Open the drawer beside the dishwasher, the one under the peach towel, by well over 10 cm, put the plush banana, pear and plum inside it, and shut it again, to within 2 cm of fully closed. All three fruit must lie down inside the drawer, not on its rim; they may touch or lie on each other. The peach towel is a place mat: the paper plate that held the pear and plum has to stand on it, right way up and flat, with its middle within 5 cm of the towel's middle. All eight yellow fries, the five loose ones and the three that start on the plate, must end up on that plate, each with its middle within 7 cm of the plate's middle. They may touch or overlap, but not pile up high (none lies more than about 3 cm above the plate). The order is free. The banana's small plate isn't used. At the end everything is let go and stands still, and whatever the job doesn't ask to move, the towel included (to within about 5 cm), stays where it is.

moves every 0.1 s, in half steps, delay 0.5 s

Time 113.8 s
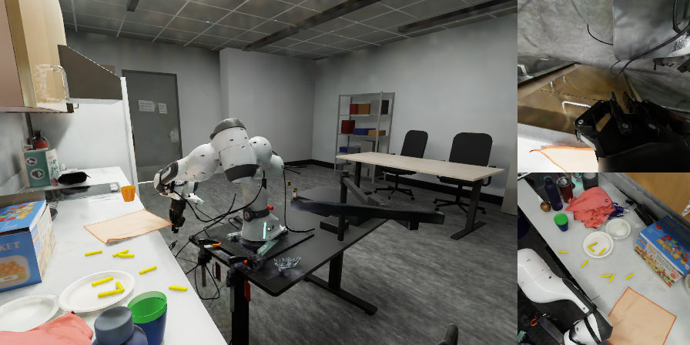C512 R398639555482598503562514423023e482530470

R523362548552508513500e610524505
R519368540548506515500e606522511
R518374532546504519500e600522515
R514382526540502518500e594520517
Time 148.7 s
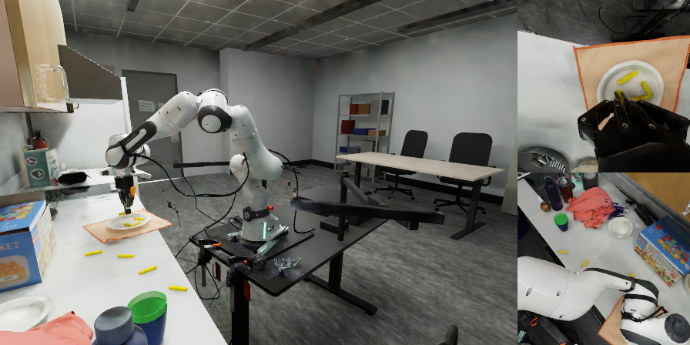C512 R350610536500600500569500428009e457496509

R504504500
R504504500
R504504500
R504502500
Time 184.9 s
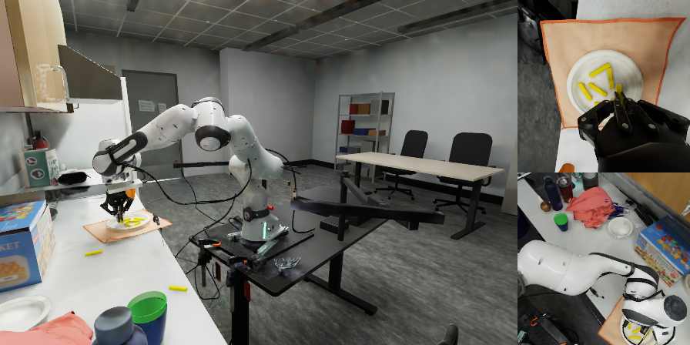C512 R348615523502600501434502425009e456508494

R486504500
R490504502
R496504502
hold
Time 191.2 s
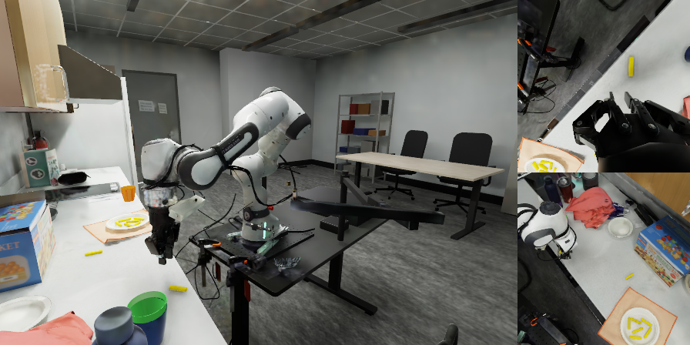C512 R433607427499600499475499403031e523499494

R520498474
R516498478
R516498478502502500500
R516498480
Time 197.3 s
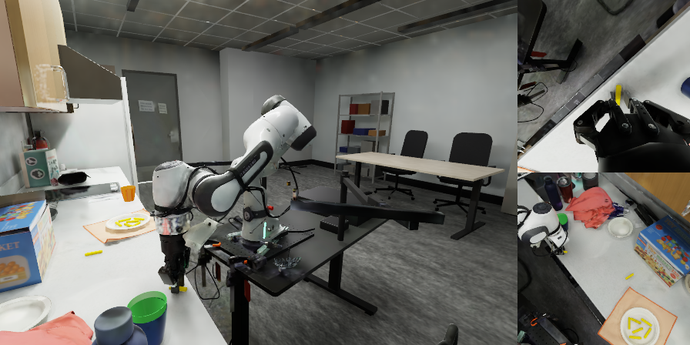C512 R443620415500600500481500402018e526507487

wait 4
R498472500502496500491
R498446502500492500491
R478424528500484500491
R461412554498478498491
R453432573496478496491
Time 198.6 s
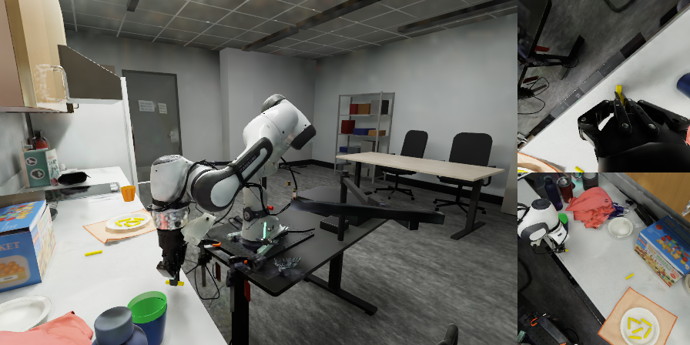C512 R438613417497600502488501401009e525505489

R451500579496482500491
R445498577494482500491
R443496577494482500491
R443496577494482500491
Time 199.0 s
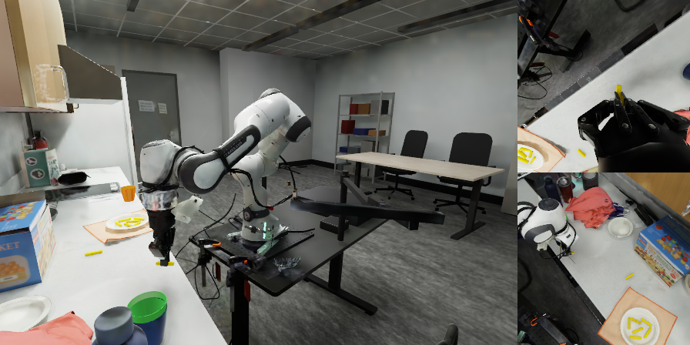C512 R430607428499600502495502400009e522500492

R443496577494482500491
R443496577494482500491
R443496575494482500491
R443496575494482500491
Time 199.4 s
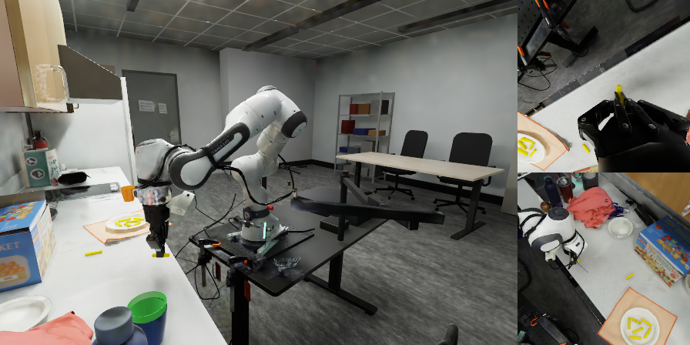C512 R422608440499600502503502400009e518497494

R443498575494482500491
R443498573494484500491
R441498573494484500491
R439496573494482502491
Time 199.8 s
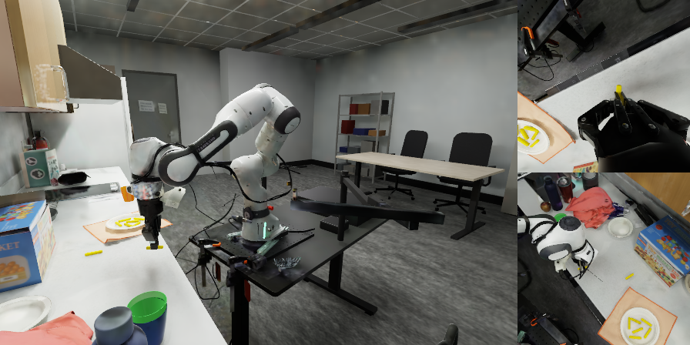C512 R412607453500600502512502401009e512494496

R439496573494482502491
R441498573494482502491
R441498573494482502491
R441498573494484502491
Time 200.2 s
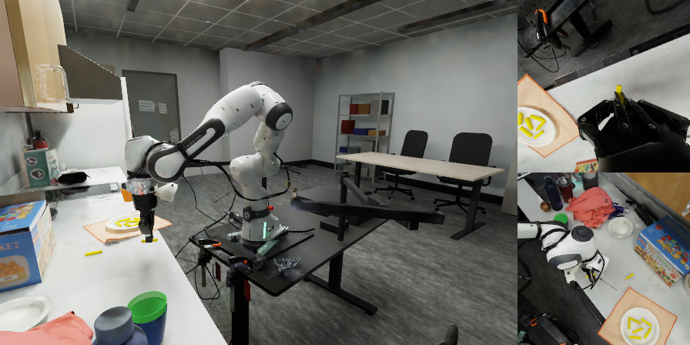C512 R403607465501600502520502402009e506492498

R439500571496484502491
R439500569496482502491
R437500565496482502491
R433496563494482504491
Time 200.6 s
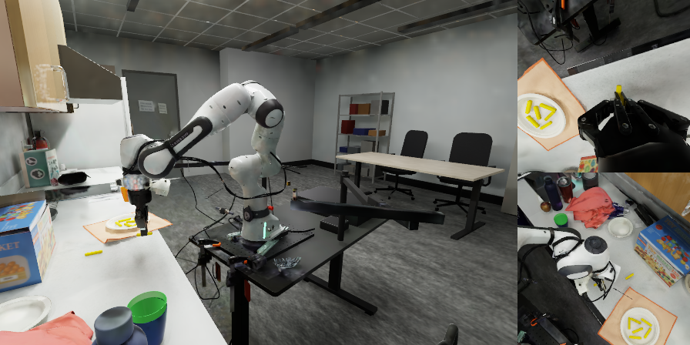C512 R394606477501600502528502404009e499490499

R431496563494482504491
R433494563496482504491
R433494565496482502491
R433494565496482502491
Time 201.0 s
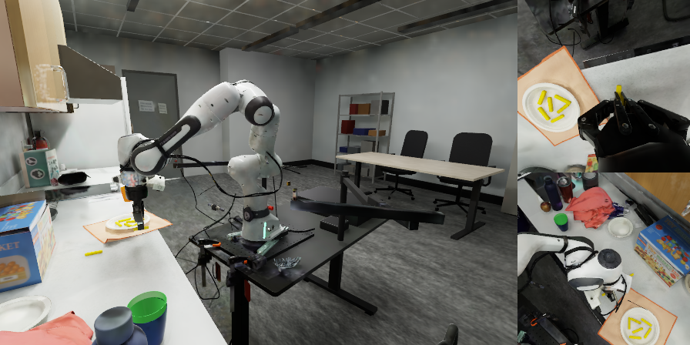C512 R387607488501600502534502406009e492489501

R433496565496482502491
R433496567496482502491
R435496567498482502491
R437496567498482502491
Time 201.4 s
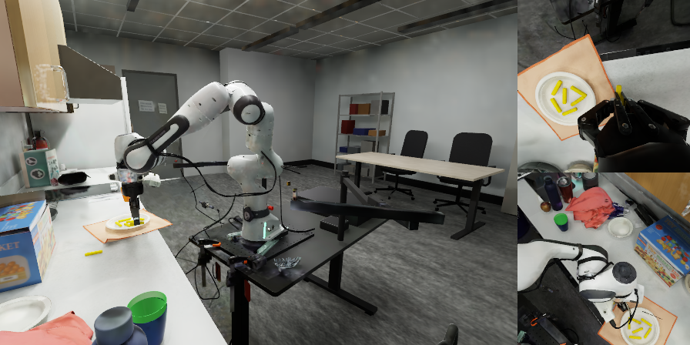C512 R376607501501600501542501409009e483488504

R439496567500482500491
R439500569500482500491
R439502571502482498491
R455506549504488498491
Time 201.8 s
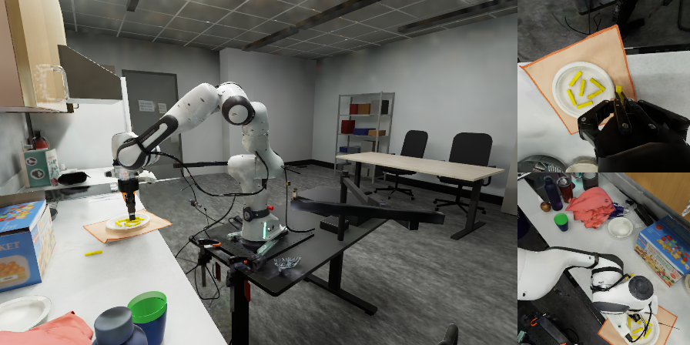C512 R366606512500600500549500413009e474489506

R459518541504488498491
R466530532504490498491
R468536530502490498491
R470538528502492498491
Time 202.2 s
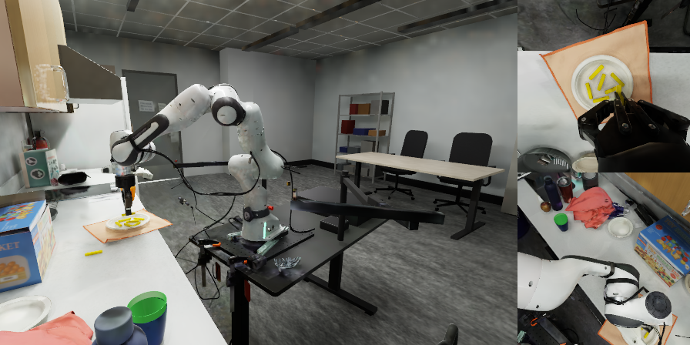C512 R358605521499600498555499417009e468490509

R474532522500494500491
R482532512
R488532502
R492532498
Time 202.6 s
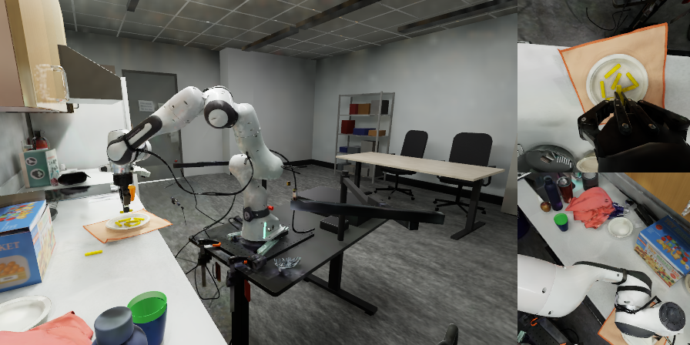C512 R352606529499600499560500420009e461493510

R492534496
R490534498
R490534500
R488528502
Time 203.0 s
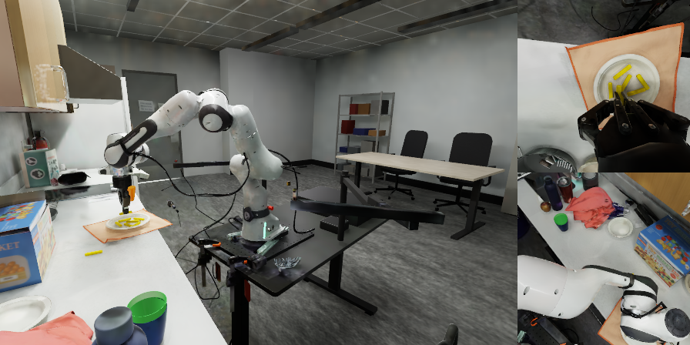C512 R350609533500600500562500421009e457495509

R488522502
R488518502
R488514500
R490514500
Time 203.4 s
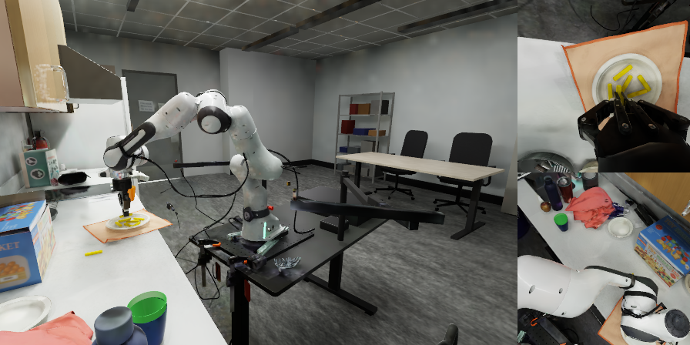C512 R350612532501600499562499422009e456497508

R492514502
R494510502
R498506502
hold
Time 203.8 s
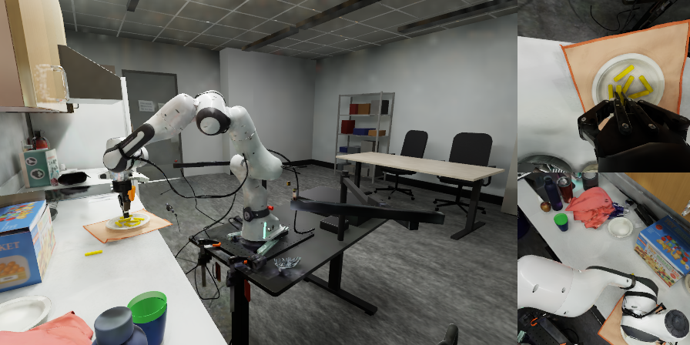C512 R350614532501600499562499422009e455498508

hold
R500496498
R500496498
hold
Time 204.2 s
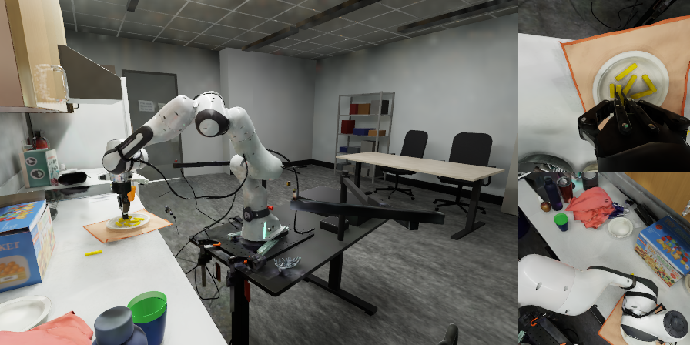C512 R349615533500600499562500422009e454499507

hold
hold
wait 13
R504502500500500498514
R504502500500500498512
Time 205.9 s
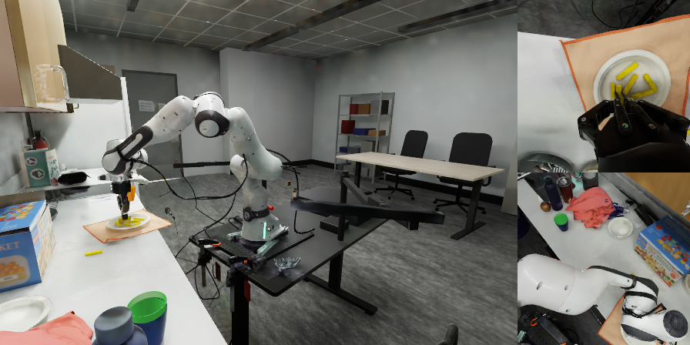C512 R348615533499600499562500422009e454499506

R504502500500500498512
R502500500500500498510
hold
hold
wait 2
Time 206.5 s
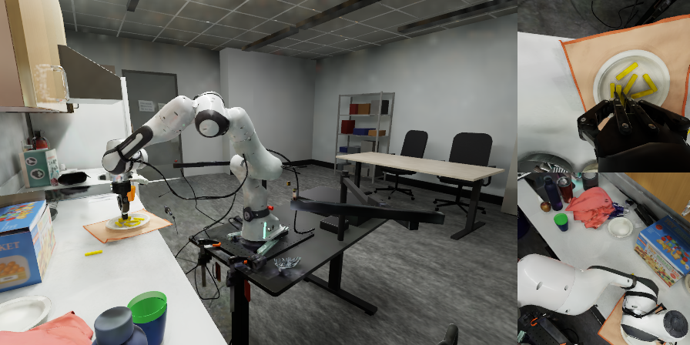C512 R349615532499600499562500422015e454499507

hold
hold
hold
hold
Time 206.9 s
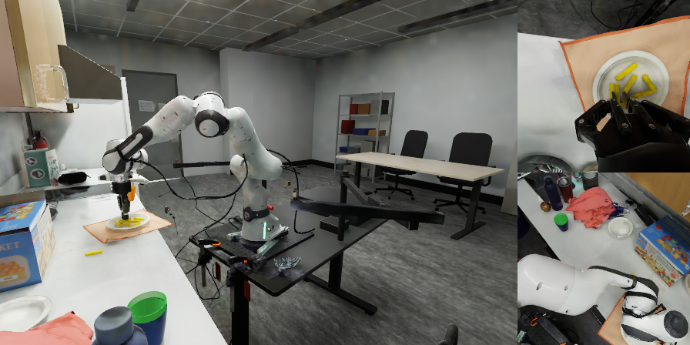C512 R349615532500600499562499422021e455499507

R500464484502502500500
R500430470502506500500
R505432440502508500500
R509448416500508502500
R513472404500508500500
R515492402504508500500
R515500406504508500500
R511502408506508500500
R509504408506510500506
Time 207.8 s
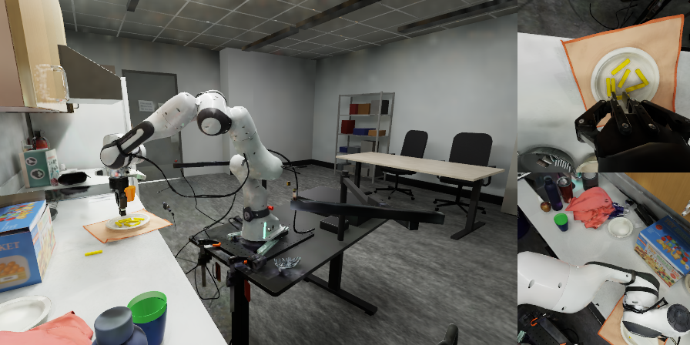C512 R348608528500600499561499421021e457497507

R505506408506510500506
R503508408506508500500
R503510406506508500500
R501510404506508500500
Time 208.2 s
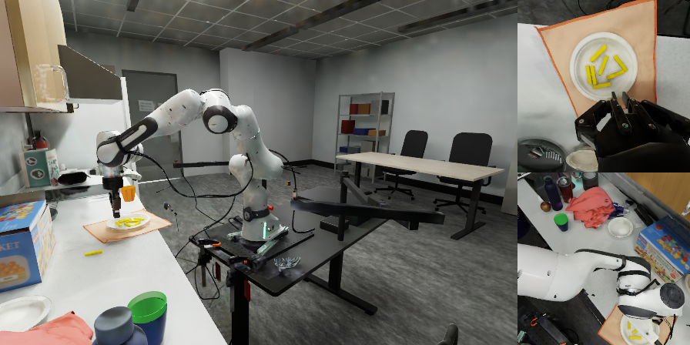C512 R350606512500600497559498419021e461496504

R501510404506510502500
R501512402506510502500
R501512404504510502500
R499514410504510502500
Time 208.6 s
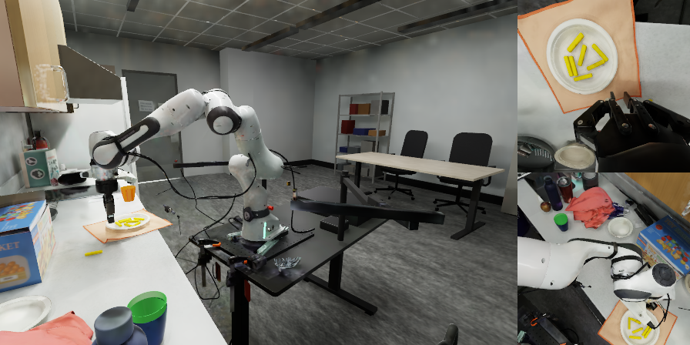C512 R352605498500600497556497417027e464497501

R497514428504508500500
R497514440504506500505
R497514450502506500505
R497514454502506502500
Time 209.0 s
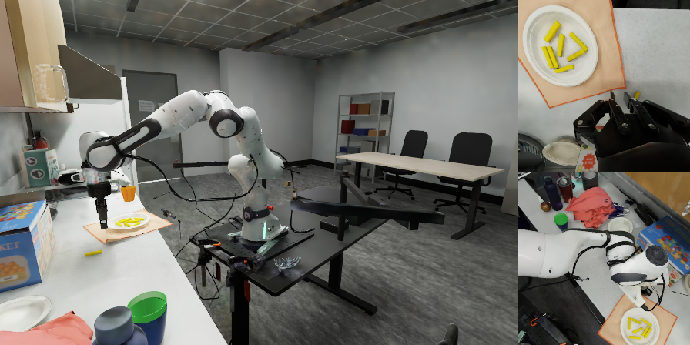C512 R353605482500600498553498415027e465499497

R499514458502506502500
R500514464
R500516466
R500516468
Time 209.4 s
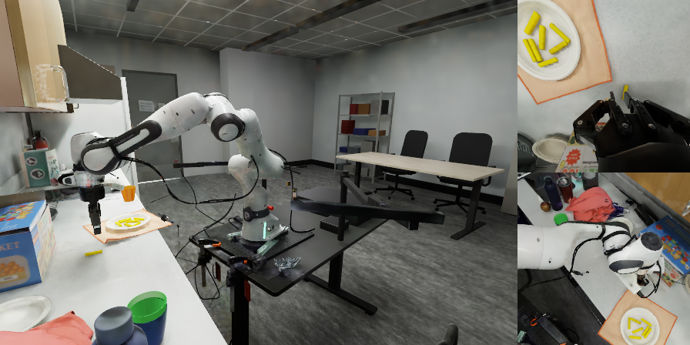C512 R354605473500600499551499414032e466502493

R500516470
R500516470
R500514474502504500500
R500514480
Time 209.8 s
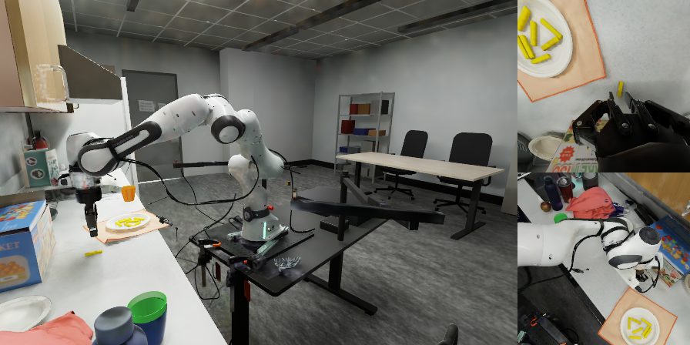C512 R353605469500600499550499414032e466503492

R500514484
R500516488
R500516488
R500514490
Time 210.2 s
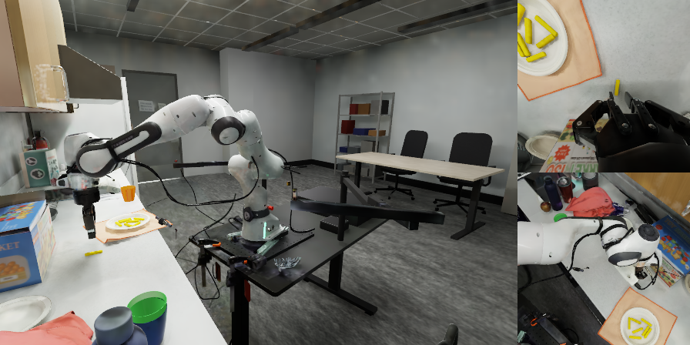C512 R354605466500600499550499414032e466504491

R500510494
R500504496
hold
R498496504
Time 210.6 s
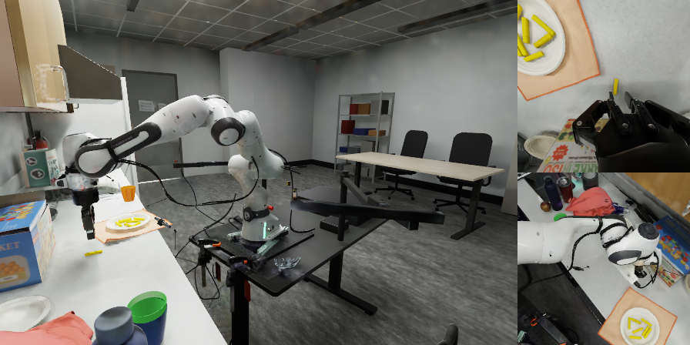C512 R354605465500600499549499413032e466505490

R498494504
R500496504
hold
hold
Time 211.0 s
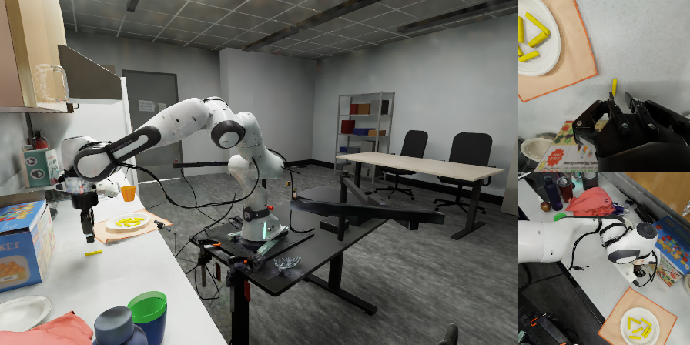C512 R354607463500600500549500413032e466506489

hold
hold
hold
hold
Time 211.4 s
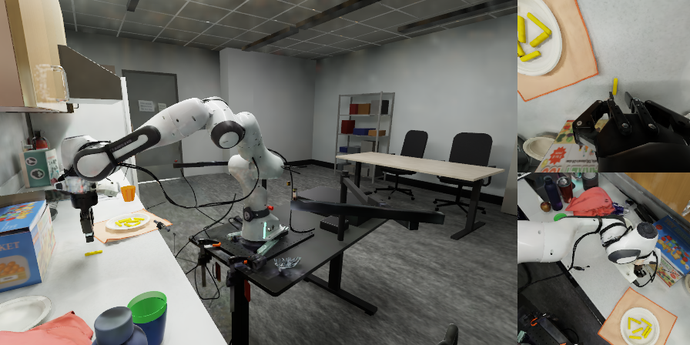C512 R353607464500600500548500413032e466506489

hold
R502512502498502500500
R502524502498504500500
R502542502500506500500
